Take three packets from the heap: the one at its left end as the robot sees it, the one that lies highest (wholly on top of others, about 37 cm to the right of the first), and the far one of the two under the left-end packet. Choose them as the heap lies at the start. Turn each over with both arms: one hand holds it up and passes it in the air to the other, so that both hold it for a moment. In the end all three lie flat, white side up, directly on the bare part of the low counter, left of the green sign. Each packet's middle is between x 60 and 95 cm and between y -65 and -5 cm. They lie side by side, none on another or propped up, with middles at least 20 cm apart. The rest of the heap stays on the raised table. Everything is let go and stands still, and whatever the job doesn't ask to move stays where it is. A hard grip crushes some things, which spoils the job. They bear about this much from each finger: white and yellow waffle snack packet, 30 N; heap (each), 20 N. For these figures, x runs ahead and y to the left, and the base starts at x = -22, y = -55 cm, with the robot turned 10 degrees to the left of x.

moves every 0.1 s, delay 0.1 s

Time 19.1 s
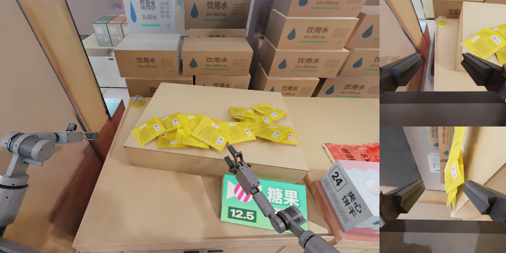C542 R545671394457496590501600505075e622643258 L383650400501567574600499500075e375639277 E500543

R501503510491495495500
R501502510493495496500
R501502510493495496500
R501502510493495495500
R502500510494496496500
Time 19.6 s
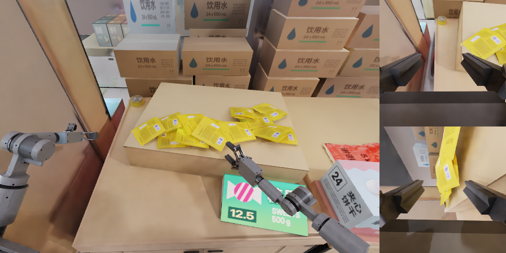C542 R546672400449513585509599490075e636640268 L383650400501567574600499500075e375639277 E500543

R501501508495497497500
R500502507495497497500
R500502507495497498500
R501502506496497498500
R501502505497497498500
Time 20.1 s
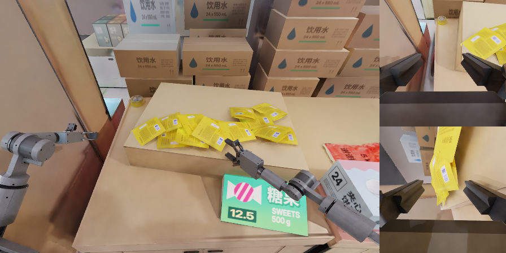C542 R546672404445524580515597482075e646635280 L383650400501567574600499500075e375639277 E500543

R500501505497498498500
R500501505497498498500
R500501504497498499500
R500501504497499499500
R500501503497499498500
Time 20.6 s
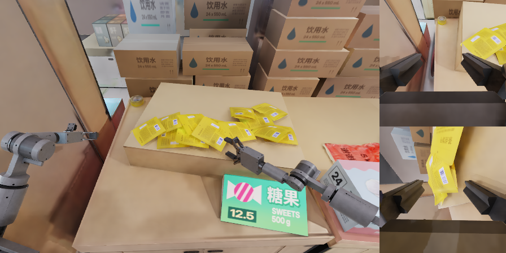C542 R546673406443530577519595477075e652629289 L383650400501567574600499500075e375639277 E500543

R500501503498498498500
R500502503498498499500
R500502503497498499500
R500501504497498499500
R500501504498499499500
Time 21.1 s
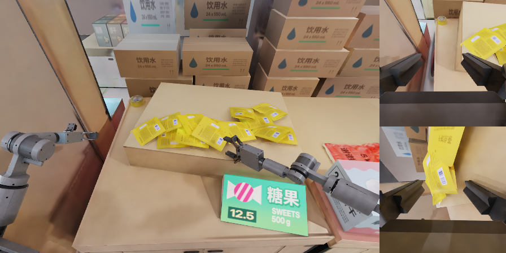C542 R545673407441535573522594473075e655624297 L383650400501567574600499500075e375639277 E500543

R500501503498499499500
R500502503497498499500
R500502503497498499500
R500500502
hold
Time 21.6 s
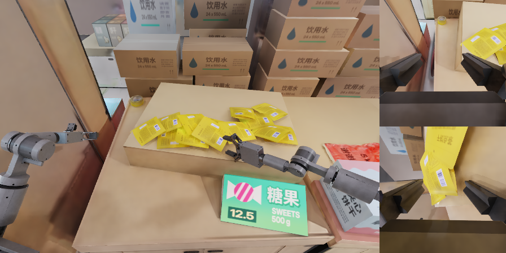C542 R545674409440538570525592470075e657619303 L383650400501567574600499500075e375639277 E500543

hold
hold
R498505504
R496508508
R495509509
R496506506
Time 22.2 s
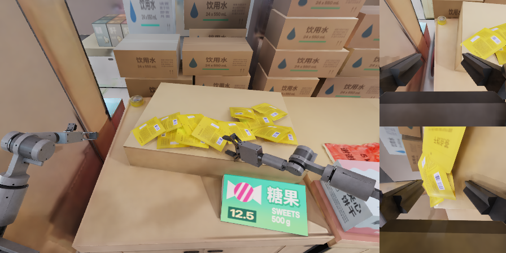C542 R545677412440539570525592470075e655619306 L383650400501567574600499500075e375639277 E500543

R494502507
R492500509
R491500510
R492500509
R493500508
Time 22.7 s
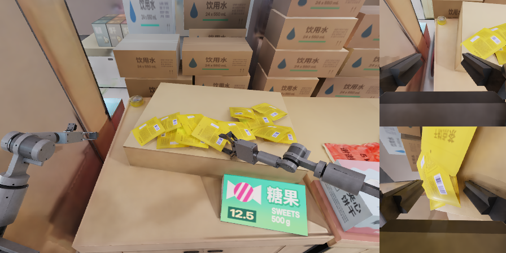C542 R541677416440539570525592470075e651619310 L383650400501567574600499500075e375639277 E500543

R494500507
R494500506
R499495500505500503487
R504489494509500507487
R505495493508500507477
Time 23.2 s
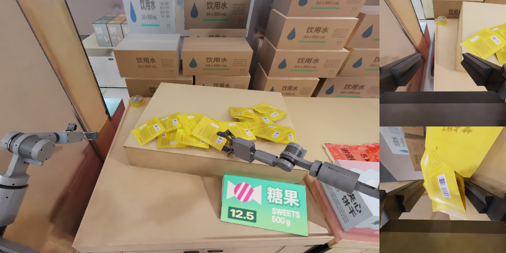C542 R539675417438531572520595476062e648620309 L383650400501567574600499500075e375639277 E500543

R503499495505500505487
R502499497504500504493
R502499497504500503500
R502499497504500503500
R501499497504500503500
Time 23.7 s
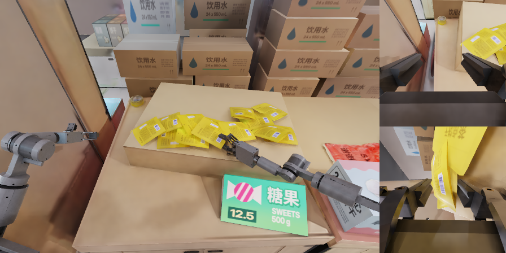C542 R541673416436519575512598485047e647625302 L383650400501567574600499500075e375639277 E500543

R501500498503500502500
R501500497503500503489
R502500497505500504489
R502500497505500504491
R501499497505500504500
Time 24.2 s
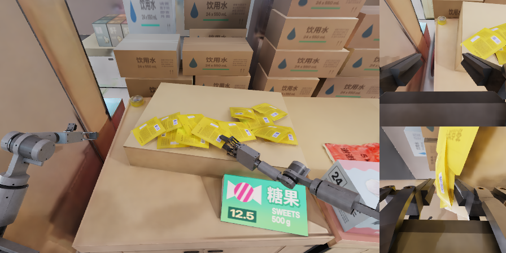C542 R542673415436509576506600492036e644628299 L383650400501567574600499500075e375639277 E500543

R501499497505500504500
R501500497504500503500
hold
hold
hold
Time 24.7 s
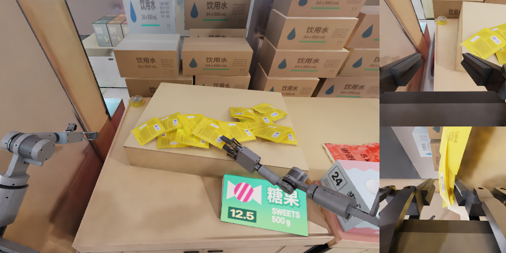C542 R543673414436502576501600498036e641630297 L383650400501567574600499500075e375639277 E500543

hold
R501501500500500500495
R501501499500500500495
R501499499500500500493
R501498500500500500493
R501493500500500500495
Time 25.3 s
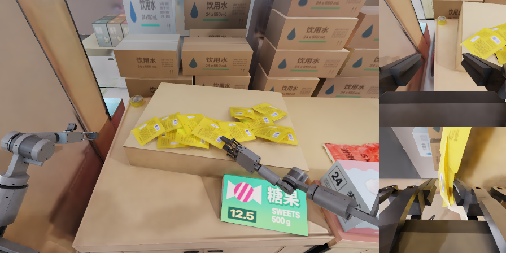C542 R542672414435502576501600498030e643630297 L383650400501567574600499500075e375639277 E500543

R501489499500500500493
R503476496500500500495
R505464494500500500495
R512462489500500500507
R516462484
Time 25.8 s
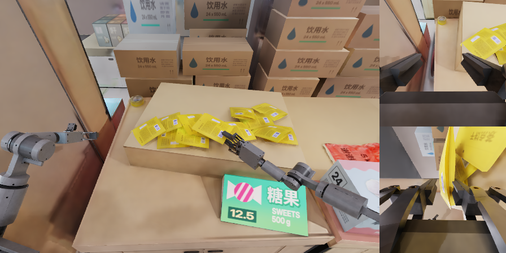C542 R544657410435502576501600498028e650628294 L383650400501567574600499500075e375639277 E500543

R511480490
R503497498
hold
hold
hold
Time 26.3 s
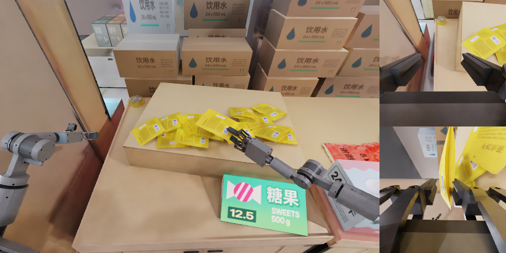C542 R548652409436502576501600498028e657626291 L383650400501567574600499500075e375639277 E500543

hold
R499498500e500500500
R495493498503498499500e500499502
R491486497507496497500e501498504
R486479495510495495500e500497507
R482473493513494494500e500496509
R478469490516492493500e500495511
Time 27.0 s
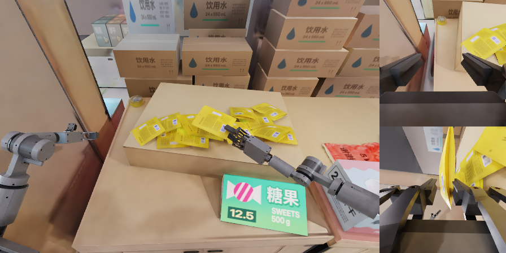C542 R542643406430496571507599513028e657624294 L383650400501567574600499500075e375639277 E500543

R475467486518491492500e500494512
R472466482521490490500e501493513
R471466478522489489500e501492514
R471468474523488489500e501491514
R472472470525488488500e501491515
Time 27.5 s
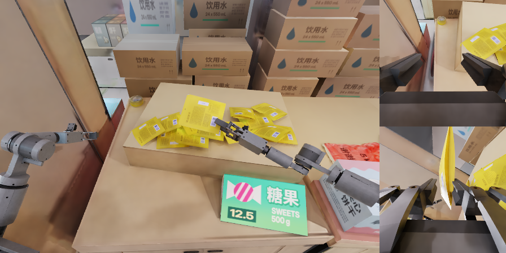C542 R527625395416485552517583552028e657620301 L383650400501567574600499500075e375639277 E500543

R473477468526488487500e502490515
R475482467526488486500e501489516
R478488468526488486500e501489515
R481495469526488485500e501489515
R485500472525489485500e501488515
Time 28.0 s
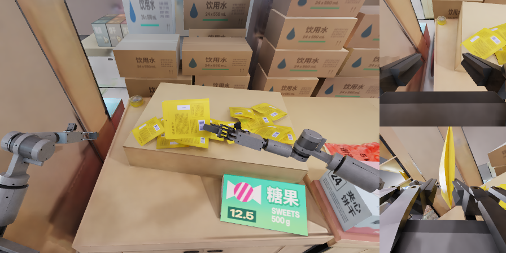C542 R514616377403490524517542589028e658615309 L383650400501567574600499500075e375639277 E500543

R489505476525490485500e501488514
R493508481524490485500e501488513
R497511486523491485500e501489512
R500512491522493486500e502489510
R502512495520494487500e502490510
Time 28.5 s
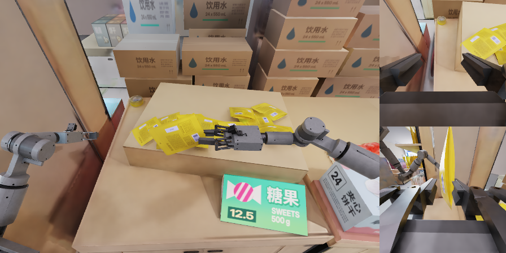C542 R510621367401511506506495600028e658609315 L383650400501567574600499500075e375639277 E500543

R504512500518495488500e501491509
R505511503516496489500e501492507
R505509504513497491500e501493506
R505506504510498493500e501494505
R504504504507499495500e501496503
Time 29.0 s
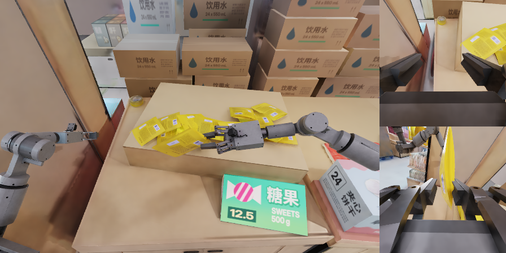C542 R513626367404527504495468595028e659604319 L383650400501567574600499500075e375639277 E500543

R502503503504500497500e500498502
Re500499501
hold
hold
hold
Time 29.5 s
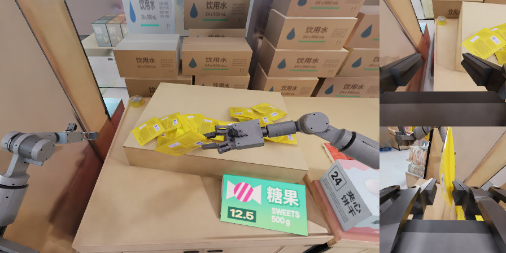C542 R513627368405530505494465593028e659603319 L383650400501567574600499500075e374639277 E500543

hold
L504501500500502500500e500500500
L515502499500506501500e500500500
L528503497500512502500e500500500
L541504495500518502500e500500500
L552503493500522502500e500500501
L560501489501526502500e499500501
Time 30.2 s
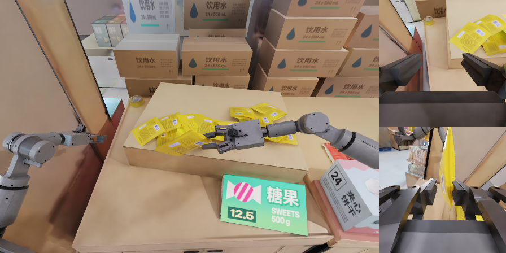C542 R513627368405530505494465593028e659603319 L401652398518568571596503473075e374639277 E500543

L566499483503529501500e499500500
L570496478505530501500e499500498
L571493472506531500500e500500499
L570489468508531499500e500500499
L567486464509530498500e499500499
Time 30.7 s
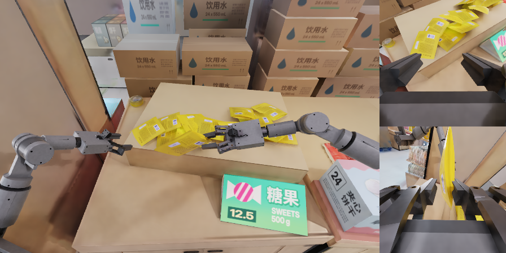C542 R513627368405530505494465593028e659603319 L439648386555561557565511425075e374639277 E500543

L561483461510528497500e499500499
L554482461510525496500e499500499
L547482463510522496500e500500500
L538482466509519496500e500500500
L529484471507515496500e500500500
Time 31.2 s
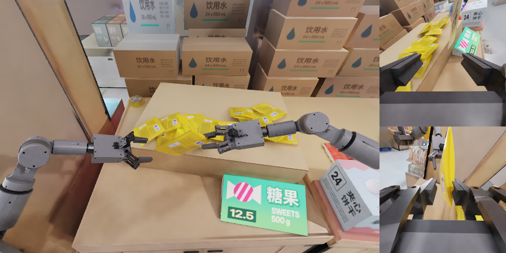C542 R513627368405530505494465593028e659603319 L467638366580548535526525407075e374639276 E500543

L521488479506511496500e500500500
L512493488503506498500e500500500
L504498495e500500501
hold
hold
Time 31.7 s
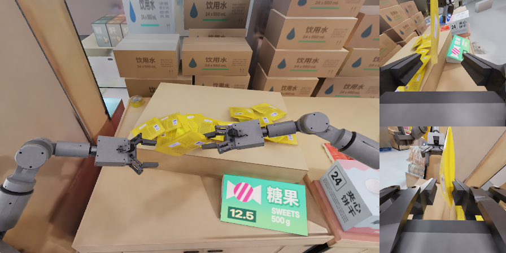C542 R513627368405530505494465593028e659603320 L473635360585543529517530406075e376638279 E500543

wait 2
L514490506500501500490
L528480511499502500490
L534476510499502500479
L535477507500502500487
L520487504501501500460
L505497501500500500463
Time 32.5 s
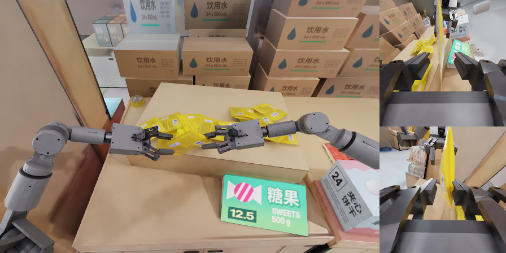C542 R513627368405530505494465593028e659603319 L488624363586543526513530405038e383636290 E500543

L500501500500500500474
L500500500500500500494
hold
hold
hold
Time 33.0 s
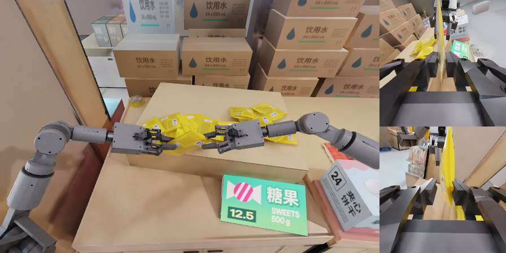C542 R513627368405530505494465593028e659603319 L487625363586544526514529405014e384636291 E500543

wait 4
R501499499500499500536
R502498499500500500536
R514489496501500500527
R526482494501500500509
R527481495
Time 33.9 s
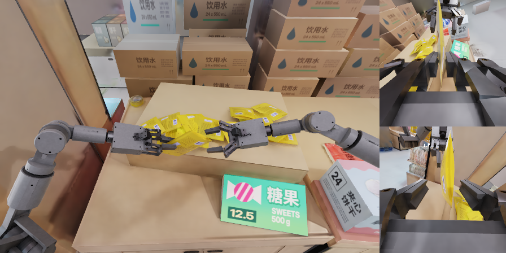C542 R519622366405530505493464593063e664600318 L487625363586544526514529405014e384636291 E500543

R525483496
R524483496
R524483495
R514491497
R504498500
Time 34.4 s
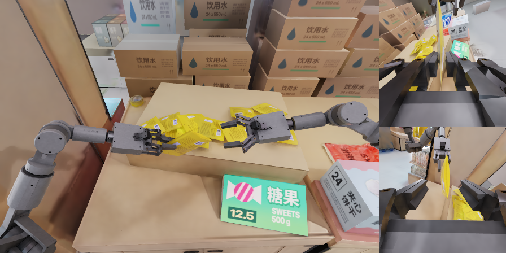C542 R530613364405530506494464593063e673595313 L488625363586544526514529405014e384636291 E500543

hold
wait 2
L499503501e499501499
L498508502501500500500e496503493
L496515503503499499500e491506484
L493524503504498498500e487508474
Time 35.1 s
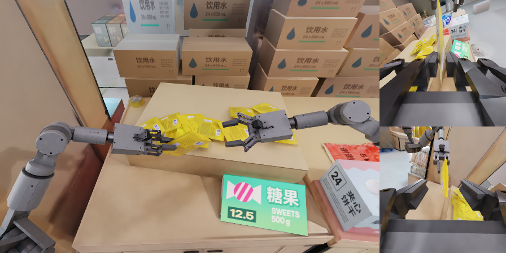C542 R530613364405530506494464593063e674594313 L487628364586542528515531406014e382637286 E500543

L489533504505497498500e484509467
L484540504506495499500e481508461
L478546502506494500500e479506456
L471552500508493502500e477504452
L463558497509492504500e476500447
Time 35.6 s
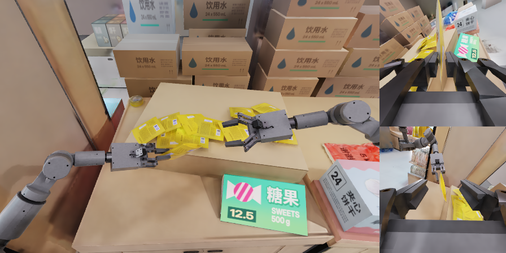C542 R530613364405530506494464593063e674594313 L477649367583537541523544413014e372639265 E500543

L456562492509491506500e476496445
L449563487509490508500e476492443
L442564481510491511500e476487443
L436562475510491513500e477483444
L434557468509491515500e478479446
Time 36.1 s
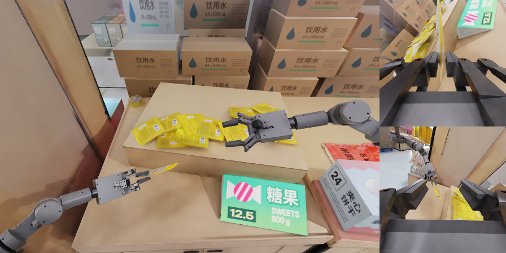C542 R530613364405530506494464593063e674594313 L448682359568540562526565429014e360634237 E500543

L432553462508492517500e480476448
L433545460508493517500e483474454
L436537459507494517500e485473459
L441530459505495516500e487474464
L448523462505497515500e489476470
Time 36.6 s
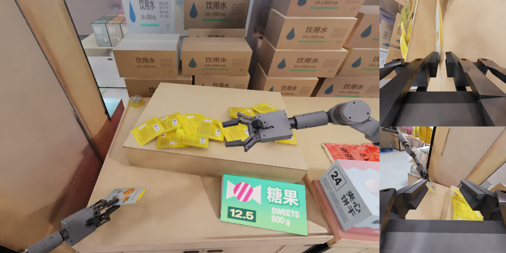C542 R530613364405530506494464593063e674594313 L414704339545548575510581442014e352622214 E500543

L459517467503498512500e491480477
L470511475502499509500e494485484
L482506486501498505500e497491491
L494502495e499497497
hold
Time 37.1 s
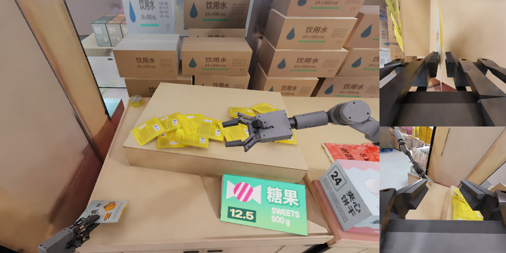C542 R530613364405530505494464593063e674594313 L400709328536551578499584446014e349615205 E500543

hold
hold
hold
L500506500
L500512500
L500514500
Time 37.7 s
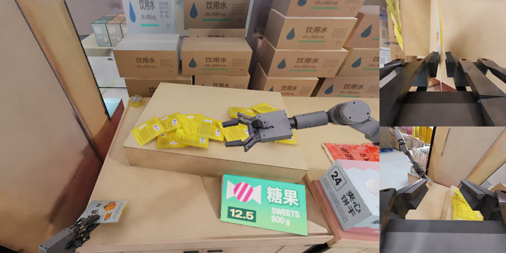C542 R530613364405530505494464593063e674594313 L401711328536551578499584446014e348615206 E500543

L499508500
L500507502500501500517
L500512502500500500517
L500514503500500500512
L500509502
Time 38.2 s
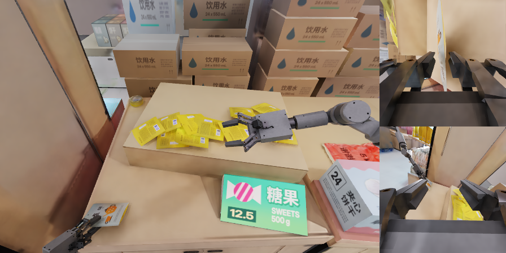C542 R530613364405530505494464593063e674594313 L401717328536551578499584446030e346617212 E500543

L500508502500500500516
L500512502500500500516
L500514503500500500511
L500509502
L498502496
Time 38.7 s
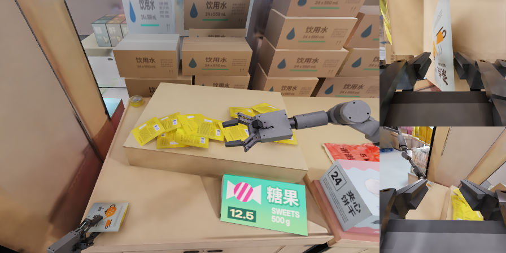C542 R530613364405530506494464593063e674594313 L400723329536551578499584445044e345619216 E500543

L495500490
L494501487
L496501490
L496501491
L494501489
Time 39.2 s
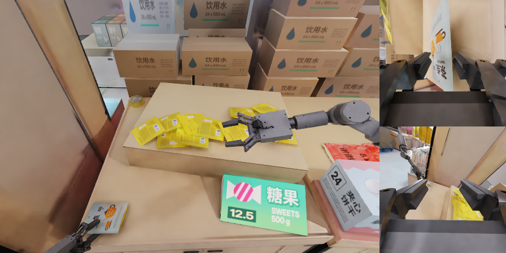C542 R530613364405530506494464593063e674594313 L398722324536551578499584446044e343617215 E500543

L494501487
L496500491
L494488487
L491475481
L491465482
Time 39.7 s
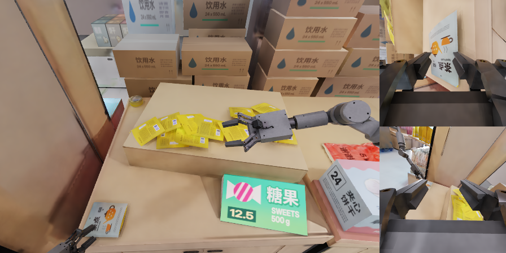C542 R530613364405530506494464593063e674594313 L395717317536551578499584446044e340610210 E500543

L493459486
L495454491
L497451494
L497449496
L497451495
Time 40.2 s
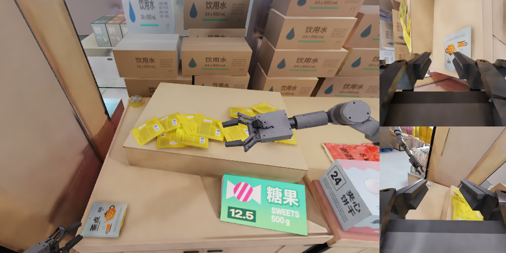C542 R530613364405530506494464593063e674594313 L393691313536551578499584446044e338596196 E500543

L498473497
L499495498
hold
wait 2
L499500503500499499500e499502502
L499499512501496496500e501509505
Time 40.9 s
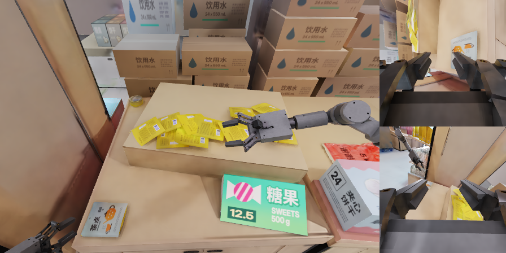C542 R530613364405530505494464593063e674594313 L393684312536551578500584445044e341592190 E500543

L499498525502491491500e505519508
L498497537503487486500e509528512
L498495548503484481500e513536517
L496493556504481477500e516541522
L496491563504479472500e520545529
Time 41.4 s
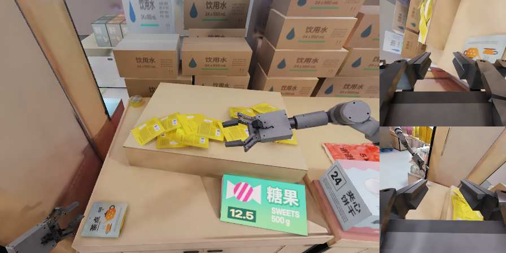C542 R530613364405530505494464593063e674594313 L391682334527537589538580455044e346606199 E500543

L496490569505478469500e524548535
L496490574505476465500e528549543
L499489575505476461500e532548549
L502489576504477457500e536545556
L508490575504478456500e539539561
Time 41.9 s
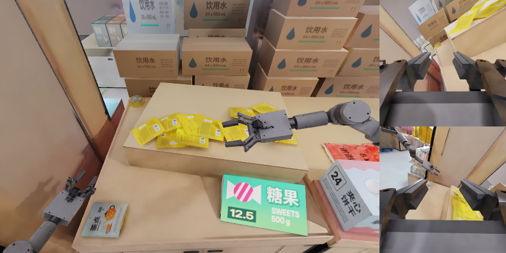C542 R530613364405530505494464593063e674594313 L389677372503519598594533490044e362629222 E500543

L515491574504479454500e542534566
L525492572503481453500e545526569
L535491569501482453500e547518571
L546490565500484453500e548510571
L557487560500487454500e548502569
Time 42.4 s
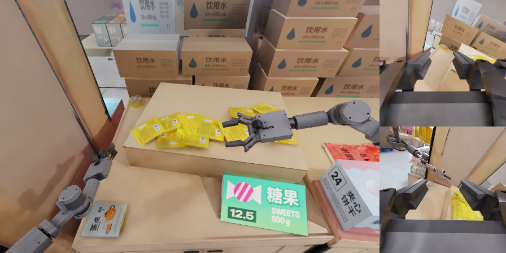C542 R530613364405530506494464593063e674594313 L402674409484523596581447526044e384642257 E500543

L566484554498489456500e547494565
L572481547496491458500e546488561
L577477539495493462500e543482555
L578473531495495466500e539479549
L575471523494497469500e535477542
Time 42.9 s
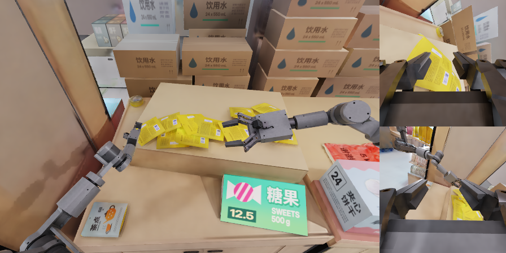C542 R530613364405530506494464593063e674594313 L440665433492540591517410541044e407636287 E500543

L569471516494498474500e531477535
L561473511495498479500e527478529
L550477506495499484500e521481522
L536482503496500488500e515486515
L521489502498500493500e508493508
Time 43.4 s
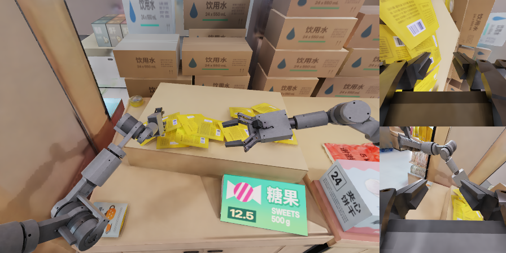C542 R530613364405530506494464593063e674594313 L469652438506549587483415549044e419627302 E500543

L508496501e503497503
hold
hold
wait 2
L500506502
L500511505
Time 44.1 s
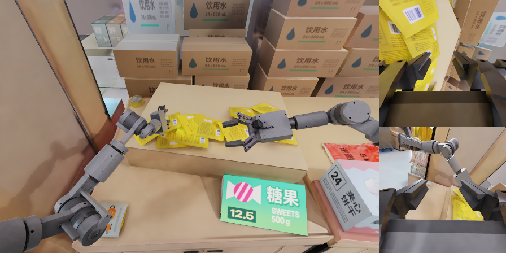C542 R530613364405530506494464593063e674594313 L471653439507550586481416550044e421625305 E500543

L500512506
L501512506e488496511
L501510505e487496512
L499510505
L500512505
